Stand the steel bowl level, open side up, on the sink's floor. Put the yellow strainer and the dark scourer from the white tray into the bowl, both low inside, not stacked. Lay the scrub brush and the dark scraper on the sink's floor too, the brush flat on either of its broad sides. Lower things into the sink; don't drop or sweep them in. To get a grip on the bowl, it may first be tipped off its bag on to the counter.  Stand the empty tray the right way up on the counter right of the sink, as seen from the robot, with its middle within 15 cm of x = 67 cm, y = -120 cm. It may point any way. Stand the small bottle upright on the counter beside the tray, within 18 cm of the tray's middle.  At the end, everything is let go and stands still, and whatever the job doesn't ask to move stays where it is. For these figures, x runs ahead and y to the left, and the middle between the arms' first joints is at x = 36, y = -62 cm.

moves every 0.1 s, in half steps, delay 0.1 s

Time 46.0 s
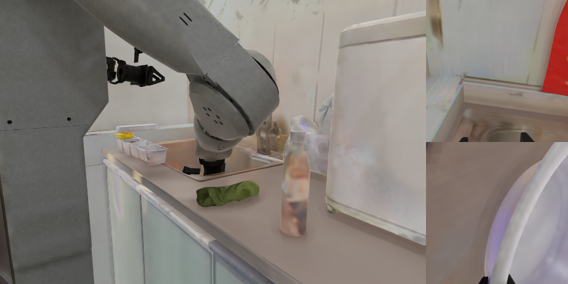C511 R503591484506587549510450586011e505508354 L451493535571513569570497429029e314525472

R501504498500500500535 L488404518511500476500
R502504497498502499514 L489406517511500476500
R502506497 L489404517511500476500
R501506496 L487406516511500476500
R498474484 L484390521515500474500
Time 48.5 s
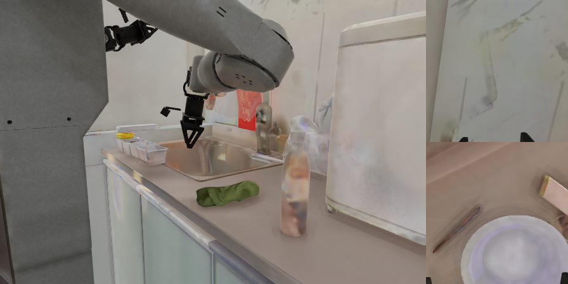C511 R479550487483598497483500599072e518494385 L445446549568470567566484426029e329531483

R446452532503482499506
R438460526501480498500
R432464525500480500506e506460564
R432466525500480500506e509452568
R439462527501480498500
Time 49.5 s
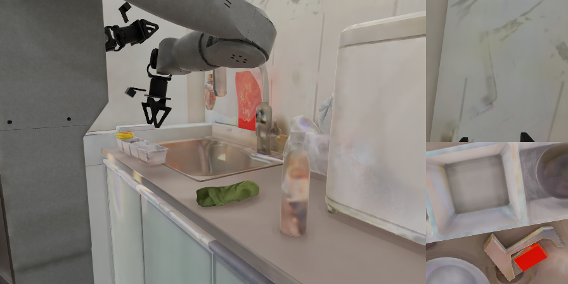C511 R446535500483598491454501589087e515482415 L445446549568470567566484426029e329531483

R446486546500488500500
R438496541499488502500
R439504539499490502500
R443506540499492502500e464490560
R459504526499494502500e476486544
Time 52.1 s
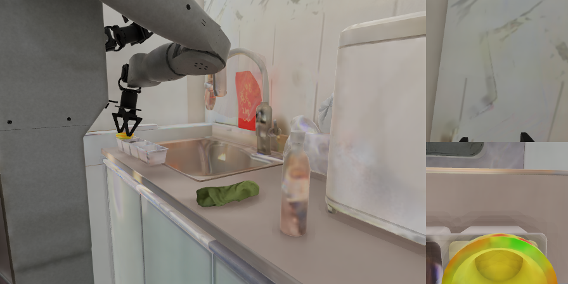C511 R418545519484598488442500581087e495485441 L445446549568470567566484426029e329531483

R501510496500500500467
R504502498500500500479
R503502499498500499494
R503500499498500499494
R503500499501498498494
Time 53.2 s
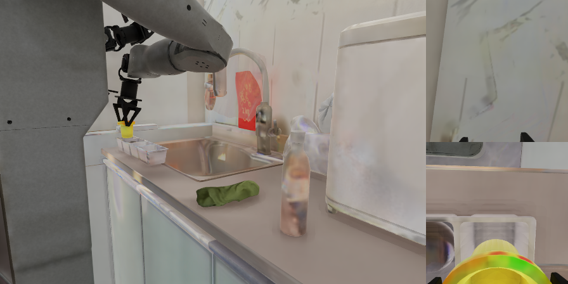C511 R420535519483598489441499580060e497483440 L445446549568470567566484426029e329531483

R524488492e523474494
R517492492e521470497
R518492495
R517490496
R514490497
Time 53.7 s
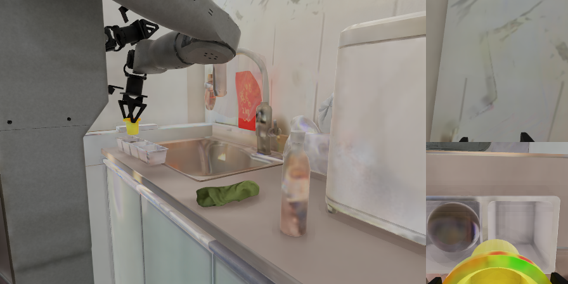C511 R425533517484598488441501581060e501478439 L445446549568470567566484426029e329531483

R512490496
R509492497e513480499
R506496499e509482501
R504496501
hold
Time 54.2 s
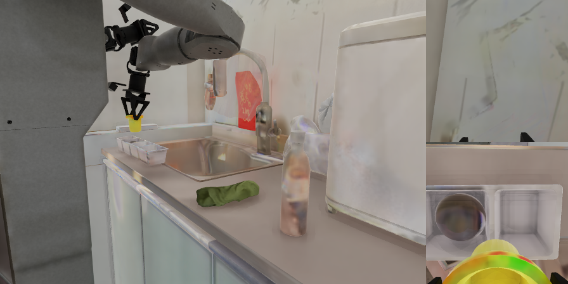C511 R427530517484598488442500581060e504475438 L445446549568470567566484426029e329531483

hold
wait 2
R517504489500506500500
R537506479500514500500
R561510468498522499500
R572514466499526497500
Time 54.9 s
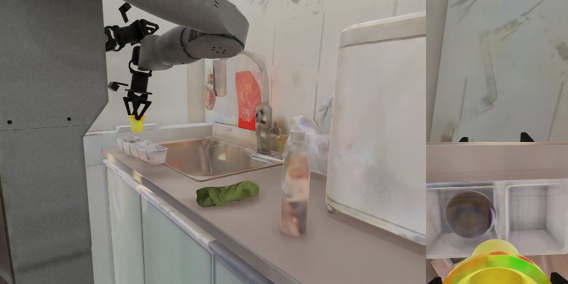C511 R433531513483598489447500585060e508475433 L445446549568470567566484426029e329531483

R568514465501524498500
R565512466501522498500
R567512463501524498500
R569512464501526498500
R570516462498526499500
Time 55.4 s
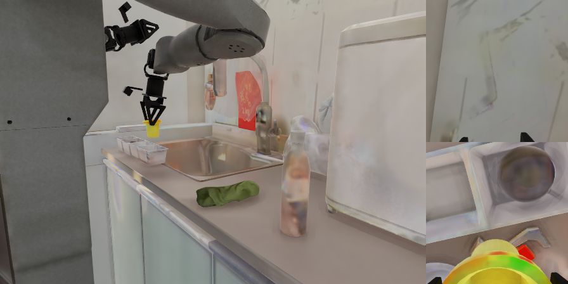C511 R447534505483598493463500593060e516476419 L445446549568470567566484426029e329531483

R569518464498526499500
R561516468501524498500
R558524469501526498500
R558532469501530498500e509530432
R551530473500526500500e504532443
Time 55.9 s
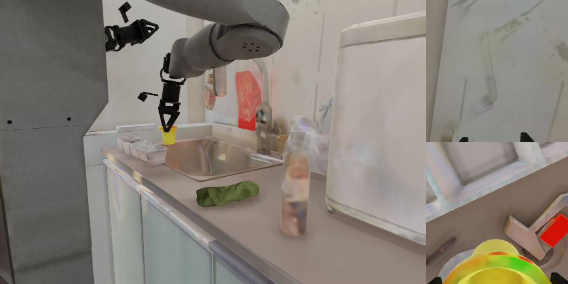C511 R463539497483599498486500599060e522479403 L445446549568470567566484426029e329531483

R543540471497526501500
R543548473497528501500
R540542478500524500500
R539548477500526500500e489538450
R544554476498530499500e484544447
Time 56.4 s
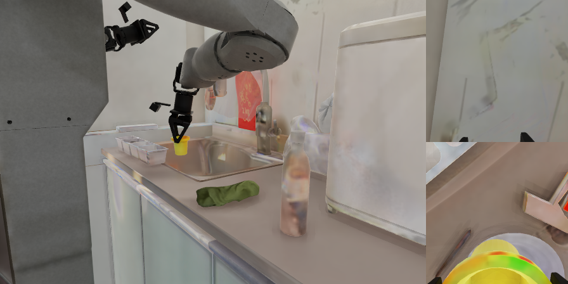C511 R472547492483598502504499600060e522485392 L445446549568470567566484426029e329531483

R534552477497526501500
R536554478499526502500
R538556482499528502500
R538546486500526500500
R539554487497526501500
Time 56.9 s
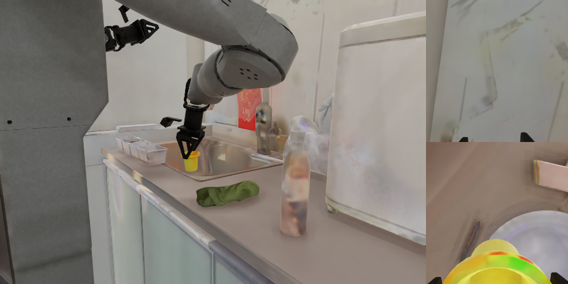C511 R481560488483598505526499596060e519492382 L445446549568470567566484426029e329531483

R540558497499528502500
R535548501499524502500
R531546511499522502500
R533548526501524503500
R531538525502518501500e475530510
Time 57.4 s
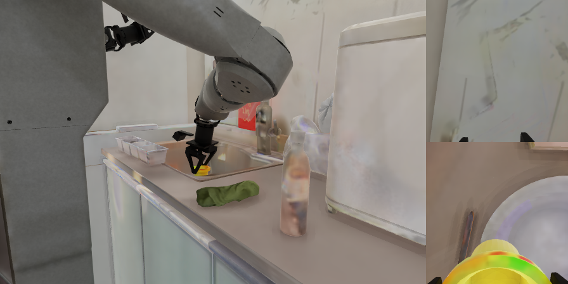C511 R490572488484598509545500589060e515498379 L445446549568470567566484426029e329531483

R519538529501514503500e473532520
R514542540499514504500
R510534533499512504500
R506532535501506503500
R502536542
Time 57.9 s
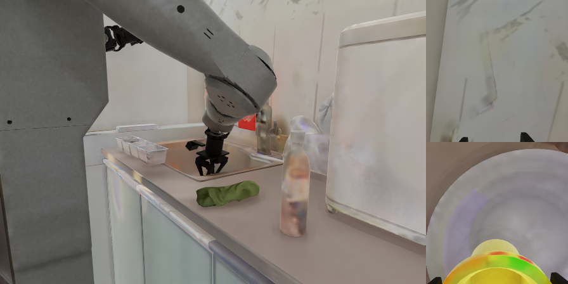C511 R496581495484598511556500583060e510504384 L445446549568470567566484426029e329531483

R510542540
R497534534
R496526521
R498522513
R498512506500502500522
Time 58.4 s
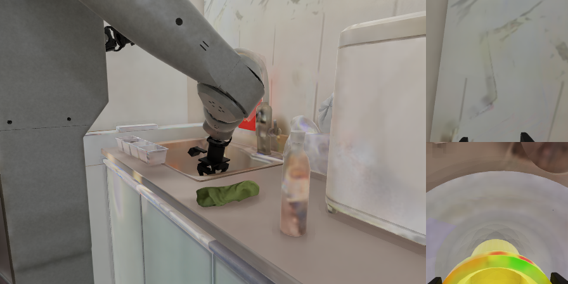C511 R497589502482598512557500582060e506507391 L445446549568470567566484426029e329531483

R501504503500502500522
R499500502500500500516
hold
hold
hold
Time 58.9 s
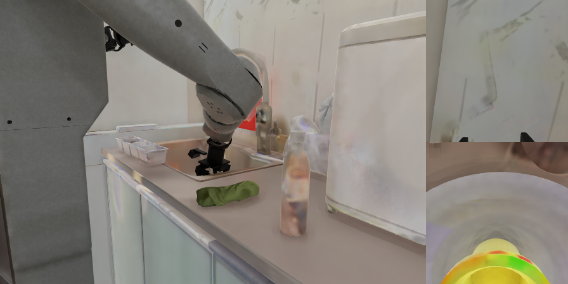C511 R497590502483598512557500582081e506507391 L445446549568470567566484426029e329531483

hold
R496480483
R495458463
R486444452500496500500
R493448441497492498500
R487444446498488496494
R476438453501482496494
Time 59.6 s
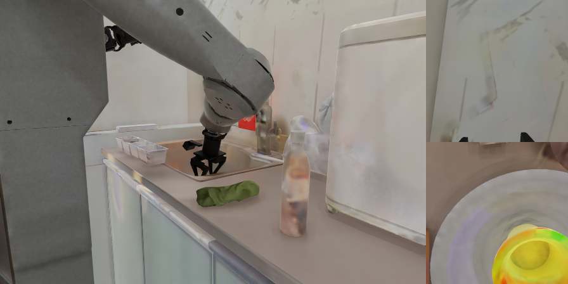C511 R493578493483598511553500585079e511504383 L445446549568470567566484426029e329531483

R461438458499476497490
R454436465498470496494e521476483
R452436486499466494493e518476505
R445440500502466497500
R446440517502464497494
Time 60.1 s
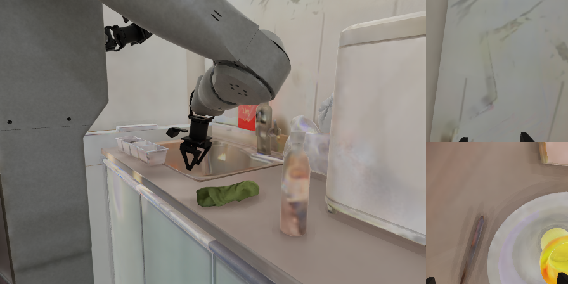C511 R483566486484599505533500594067e515498379 L445446549568470567566484426029e329531483

R439440525501462498500
R437440528501462498494
R438440529501462498500
R439442527501462498494
R437444528501462498500
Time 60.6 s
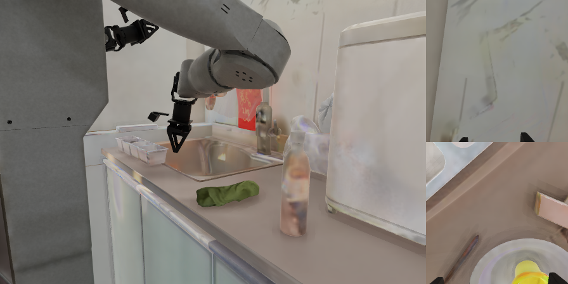C511 R469553491484599500503500600057e518492391 L445446549568470567566484426029e329531483

R435444527501462498494
R434448529501462498500
R433456530503462499495
R429464528503464499500
R450480518501476498500e494472553
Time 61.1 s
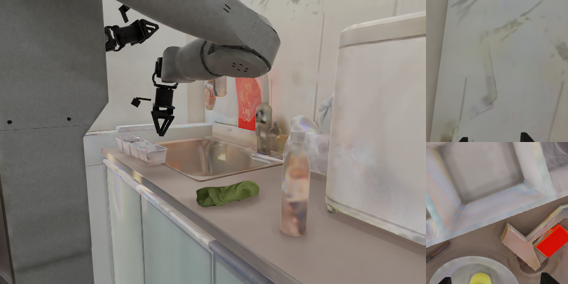C511 R454541498486599497471499596049e517487406 L445446549568470567566484426029e329531483

R449492519498478499500e490476556
R448496526500476500500
R449498527501478498500
R451502523500482500500
R460504517500486500500
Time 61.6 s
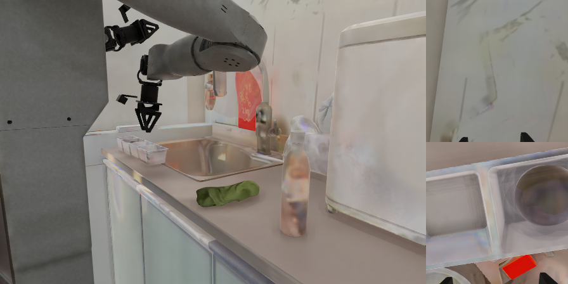C511 R441539503487599494453499588048e513484418 L445446549568470567566484426029e329531483

R470510514500488500500
R475508510500490500500
R482506510500494500500
R484504506500494500500
R485506505500494500500
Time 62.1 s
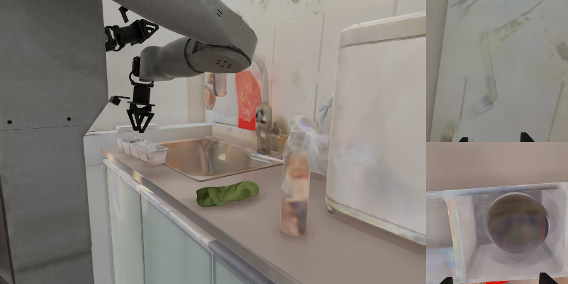C511 R435540506488599493446499584048e509484425 L445446549568470567566484426029e329531483

R485506505498494499500
R485506505
R486504507500496500500
R492502502
hold
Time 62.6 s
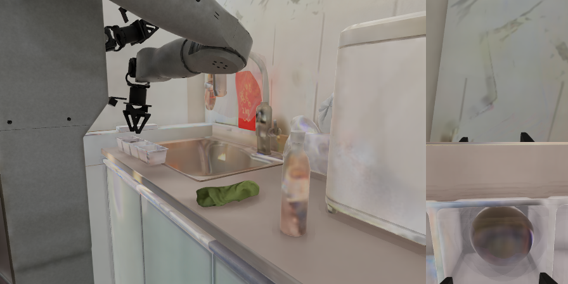C511 R431541507489599493443499582048e507485427 L445446549568470567566484426029e329531483

hold
hold
R495526497
R492548495500498500500
R489556491
R488548492
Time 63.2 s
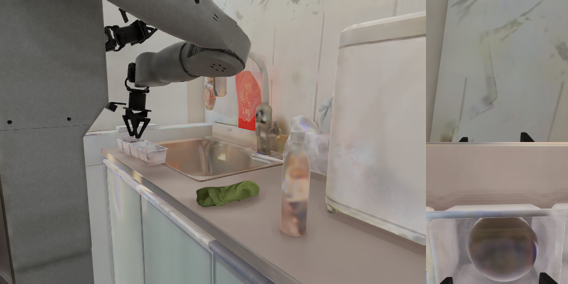C511 R431547506489599492442500582048e505487427 L445446549568470567566484426029e329531483

R492540497e478542486
R496538499e478546483
R493530493496500502486
R495516492496500502486
R499502497500500500492
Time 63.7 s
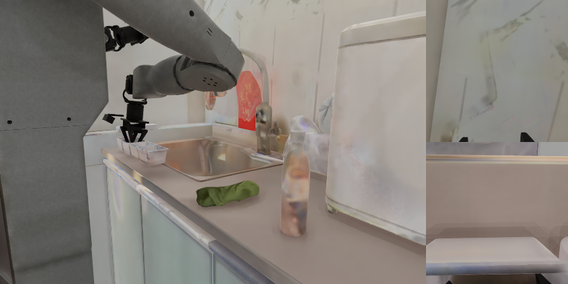C511 R429555506488599493442499581041e501494425 L445446549568470567566484426029e329531483

R503500499500500500493
R501500498500500500493
hold
R503476502
R507450504
R514434504
R521428509
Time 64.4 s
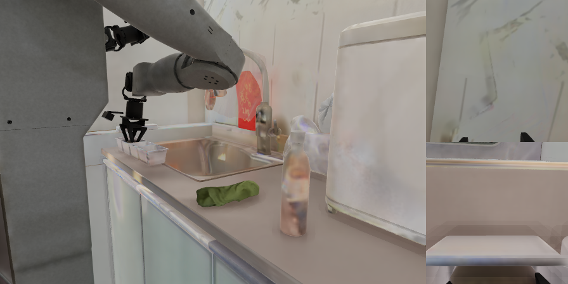C511 R429551505489599491441500581041e503493425 L445446549568470567566484426029e329531483

R539434499
R555438493
R567438489
R570434491e555428481
R543460492e540442490
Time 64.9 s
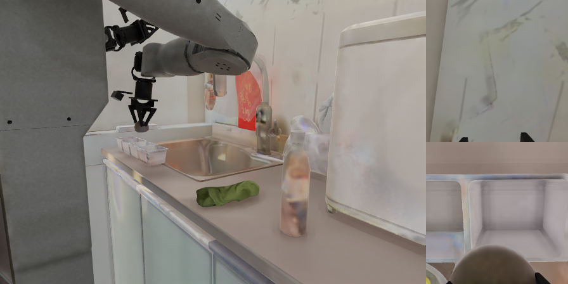C511 R439535505488599492442500581041e509485423 L445446549568470567566484426029e329531483

R523476501
R506494502
R497504498
R497502498
hold
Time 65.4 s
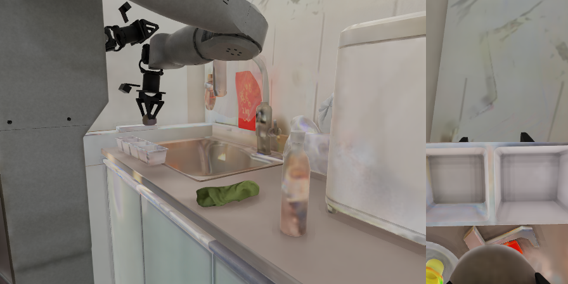C511 R445531505489599492443500582041e514478421 L445446549568470567566484426029e329531483

hold
hold
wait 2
R513504494500508500490
R528510487500514500490
R547518476499524502504
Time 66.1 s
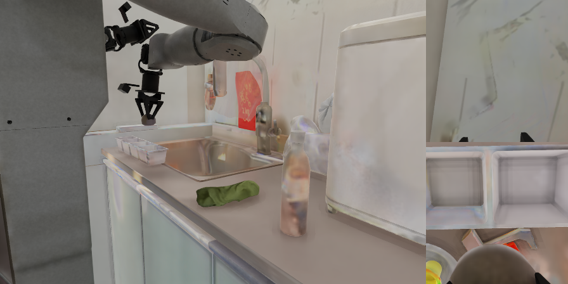C511 R444531504488599493443499582041e515478420 L445446549568470567566484426029e329531483

R568526468497534501500e534494436
R554522475498526499490e528488454
R554518475498524499490
R560518474500530500504
R546514480500524500500
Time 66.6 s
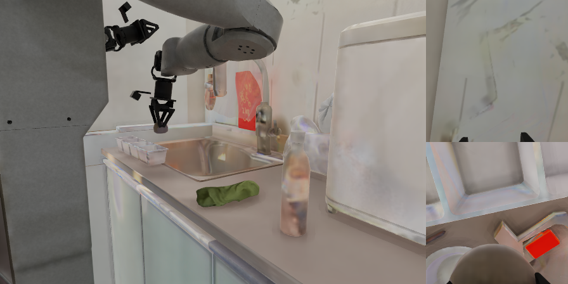C511 R456536498486599496464499593041e521479408 L445446549568470567566484426029e329531483

R556524472497526501490
R559526472499530502490
R546524477500526500504
R552528474498526499500
R554532475500530500490
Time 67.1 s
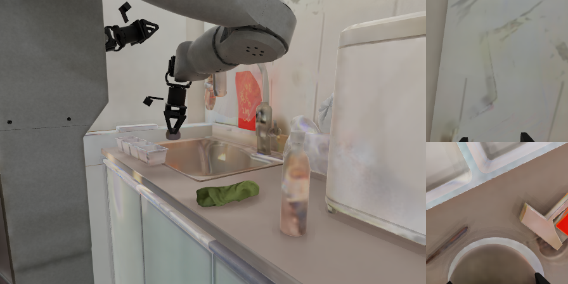C511 R468542492485599497483500599041e523481397 L445446549568470567566484426029e329531483

R546528480499524502490
R546538477497524501504
R552546479497528501500e489534450
R545542482499526502490e487536454
R544552476497526501490
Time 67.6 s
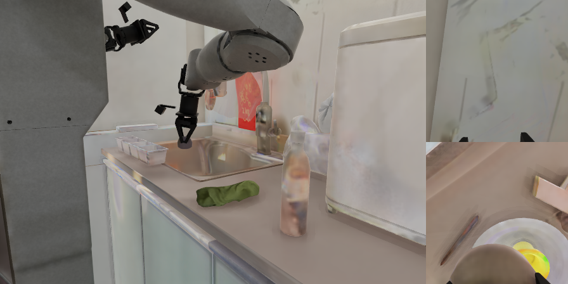C511 R479549489484599502506498600041e523486386 L445446549568470567566484426029e329531483

R547560476497528501504
R545554482499526502500
R546558477497526501490
R546558480497528501490
R546552484500526500490
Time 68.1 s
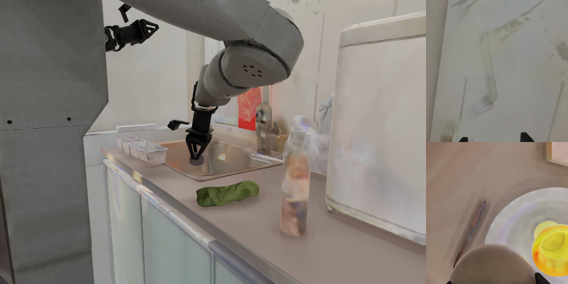C511 R487562485484599504524499597041e520491378 L445446549568470567566484426029e329531483

R546554487499526502504e480532475
R548560493498528503500
R543556497499524502490
R540556505499520502490
R540554516501520503504
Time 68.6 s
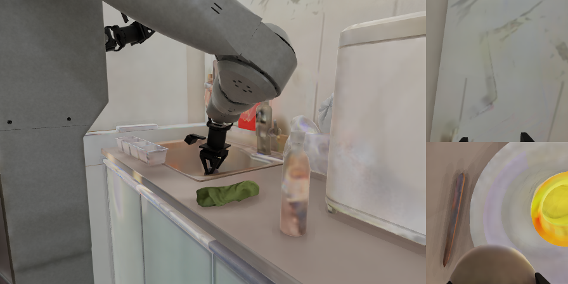C511 R499574484484598509544499590041e516498374 L445446549568470567566484426029e329531483

R533542512499516502500
R528538523501512503490
R529544533499512504490
R530554541501512503504
R518558538501510503500
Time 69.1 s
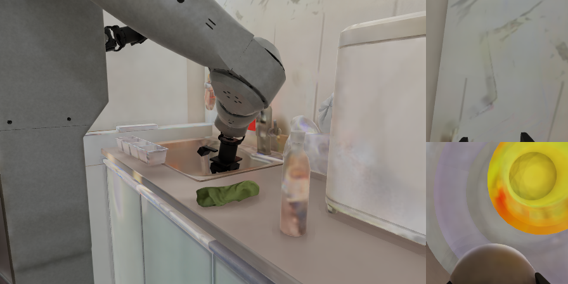C511 R508585488484598511555500584041e512502378 L445446549568470567566484426029e329531483

R501552527501504503490
R493544522
R494530513500500500504
R496522509
R498512503500500500514
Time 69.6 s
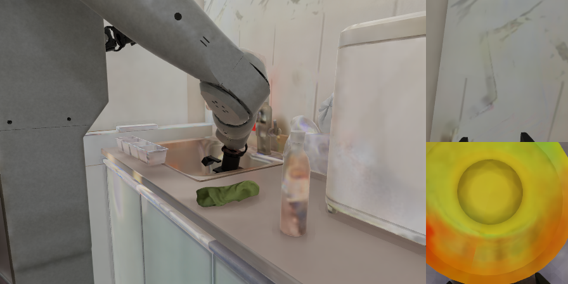C511 R510595494483598513557499582041e508507385 L445446549568470567566484426029e329531483

R502506501498502499513
R503500499498502499510
R502500501
hold
hold
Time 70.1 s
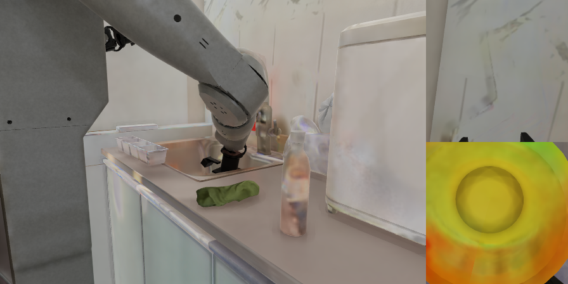C511 R509596495483598513558499582053e508507386 L445446549568470567566484426029e329531483

hold
R503468488
R506438476500498500500
R490422472498490499500
R492430464497488493500
R477434469498484492496e521478464
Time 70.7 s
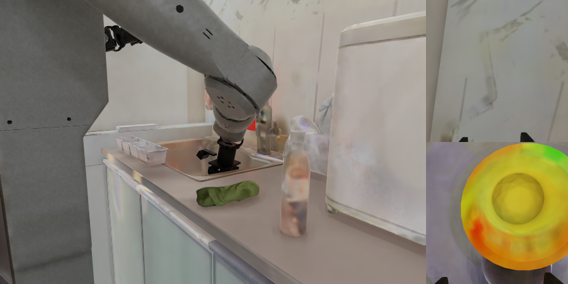C511 R506586491483598511554500584053e511504381 L445446549568470567566484426029e329531483

R459436468497482493500e518482469
R449442469497478493493
R443442470495476492500
R443432482497472491495
R441426492499468490500
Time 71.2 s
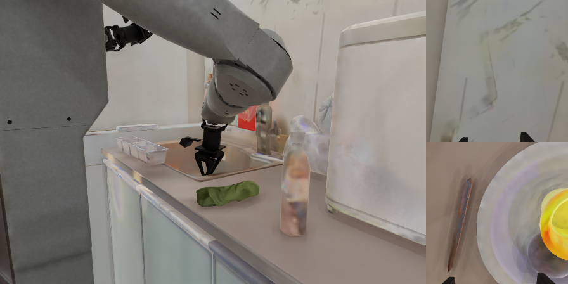C511 R494573483488599504537501593045e516498376 L445446549568470567566484426029e329531483

R435426508502464489494
R430432512502464489500
R426434519503462492495
R418434520502460494500e502486552
R421436523503460492495e501486558
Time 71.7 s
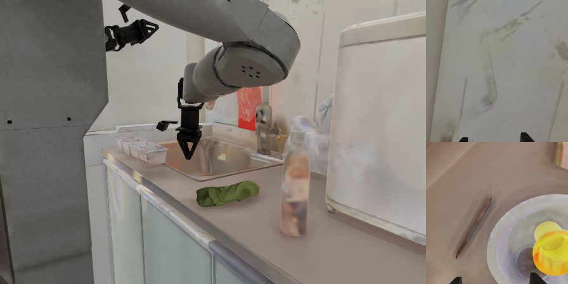C511 R479557484496600501510499599037e520491383 L445446549568470567566484426029e329531483

R420440520502462494500
R420438520500462493494
R421438523501462491500
R424446525503462492500
R425456523504464493500
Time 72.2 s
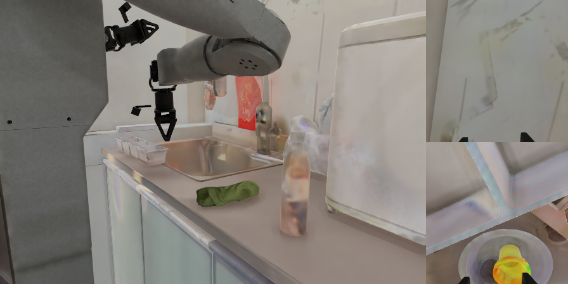C511 R461544488502600501479499598029e520486398 L445446549568470567566484426030e329531483

R447472516503474495500
R449482517502476494500
R448488521502474494500e488478559
R448490521502474494500e486478558
R467488517502484497500
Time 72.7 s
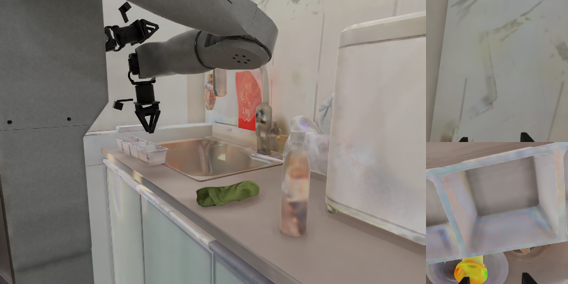C511 R447539492507600503457500590029e517483411 L445446549568470567566484426030e329531483

R477496514501490498500
R480500513501490498500
R479502515502488497500
R475498513501488498500
R480500509501490498500
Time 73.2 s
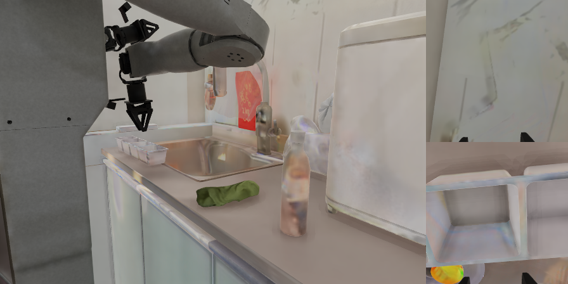C511 R441538495509599505448500585029e515481418 L445446549568470567566484426030e329531483

R487500508501494498500
R487502508501494498500
R485500509501492498500
R485500509501492498500
R492500505
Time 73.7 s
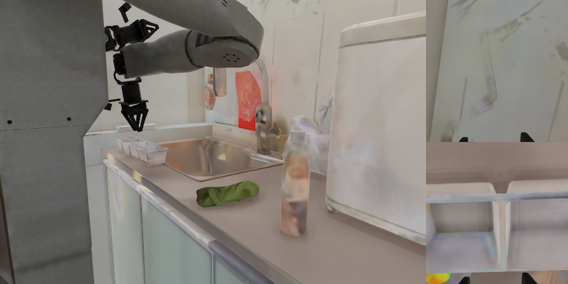C511 R437538497510599506443500582029e513481421 L445446549568470567566484426030e329531483

hold
hold
hold
hold
hold
R501524498
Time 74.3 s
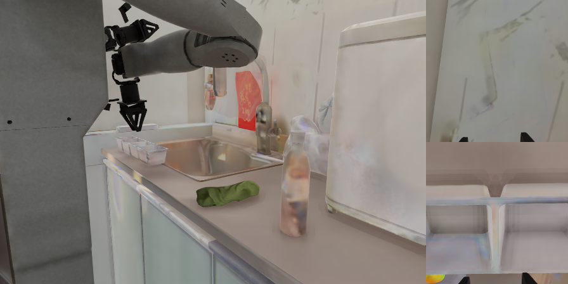C511 R436538497510599507442500581029e512482422 L445446549568470567566484426030e329531483

R499546497
R501556496
R499556494e484548477
R501546498e482552476
R496546495
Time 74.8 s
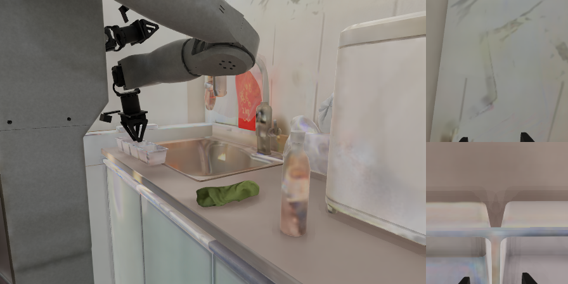C511 R436549498511599508441500581029e510486421 L445446549568470567566484426030e329531483

R501528496499502502471
R503508499499502502471
R502498501500502500485
hold
hold
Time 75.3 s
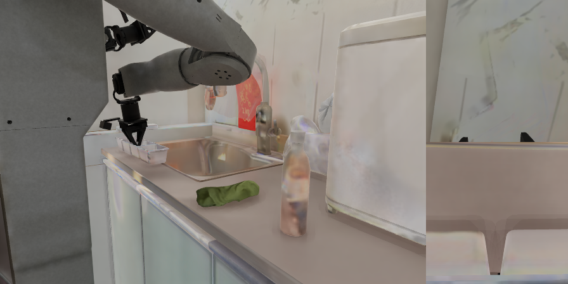C511 R436553497510599507441500581003e509491418 L445446549568470567566484426030e329531483

hold
R502478494
R505456489
R518448469e521494468
R530454453e531494449
R533472442
R533480438
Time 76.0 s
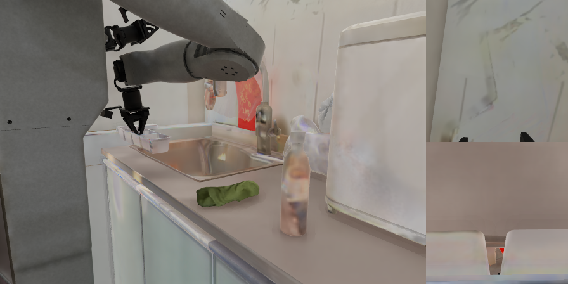C511 R439543492510599509442499581003e513489413 L445446549568470567566484426030e329531483

R534478436
R538476434
R545478434
R545480434
R541482436
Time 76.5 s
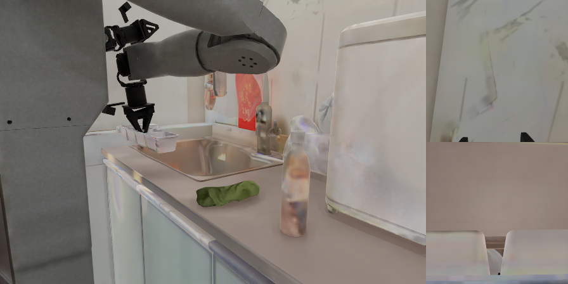C511 R447540476510599507441500581003e520485398 L445446549568470567566484426030e329531483

R541484436
R544486436500502500498
R540488442e514494416
R540488442e509498413
R538490439
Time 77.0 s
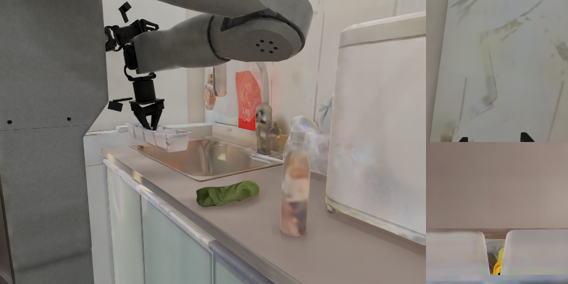C511 R457536462510599507442500582003e526480380 L445446549568470567566484426030e329531483

R530492443499502502498
R536492445
R534490451
R530488453e492496424
R522492469e489508447
